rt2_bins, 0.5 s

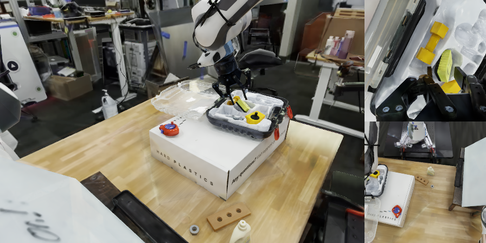R 519 -298 185, -38 -16 -91, -78 -47 40, 39. Camera 276 455 538, 47 -73 -50, -85 -53 -3

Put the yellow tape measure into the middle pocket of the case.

0 124 126 132 128 128 128 137
